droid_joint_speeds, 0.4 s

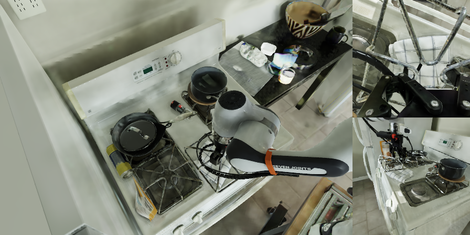R joints 0 -1 14 -124 -2 118 6, 499 113 122, -7 -5 -100, -15 99 -4, 71. Camera 360 491 950, 39 -38 -84, -70 -71 0

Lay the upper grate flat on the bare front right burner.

[-0.09, -0.14, -0.13, -0.18, 0.01, 0.06, -0.23, 0.65]
